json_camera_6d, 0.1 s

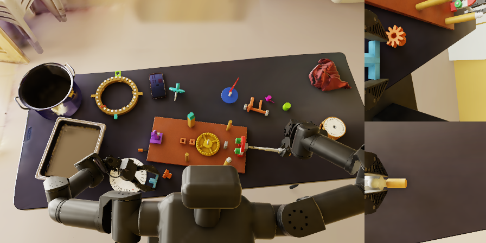R 490 144 1337, 1 45 89, -14 89 -44, 24. L -126 289 1322, 84 39 36, -25 89 -37, 66. Camera 1351, -2 -39 -92
{"right": {"position": [0.490, 0.144, 1.337], "rotation": [0.991, 0.118, -0.069, -0.137, 0.885, -0.444], "gripper": 0.024}, "left": {"position": [-0.126, 0.289, 1.322], "rotation": [0.471, -0.220, -0.854, -0.255, 0.893, -0.371], "gripper": 0.066}}

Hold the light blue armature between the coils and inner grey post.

{"right": {"position": [0.490, 0.144, 1.337], "rotation": [0.991, 0.118, -0.069, -0.136, 0.885, -0.445], "gripper": 0.000}, "left": {"position": [-0.126, 0.280, 1.301], "rotation": [0.471, -0.220, -0.854, -0.255, 0.893, -0.370], "gripper": 0.025}}
